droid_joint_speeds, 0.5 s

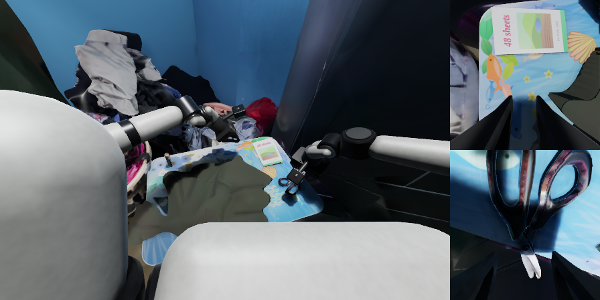R joints -38 77 -58 -127 -40 3 -68, 409 -241 41, 9 -11 -99, 73 68 -1, 53. L joints -44 41 -50 -102 26 32 -44, 532 9 105, 11 -68 -73, -99 -17 1, 23. Torso joints 360. Base. Camera 63 59 539, 68 -1 -73, 0 -100 1

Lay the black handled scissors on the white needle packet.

[0.10, -0.09, -0.02, 0.10, -0.12, 0.00, 0.07, 0.50, 0.00, 0.00, 0.00, 0.00, 0.00, 0.00, 0.00, 0.74, 0.000, 0.000, 0.000, 0.000]
